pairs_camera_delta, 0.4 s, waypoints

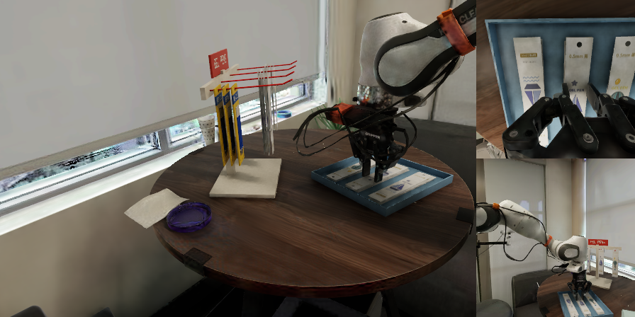R 320 38 751, 9 91 39, -48 -31 82, 32. Camera 386, -9 -91 -39

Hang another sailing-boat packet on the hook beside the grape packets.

position x=-3 y=-26 z=-11 rotation rx=-0.1 ry=+0.0 rz=+0.8 grip=-32
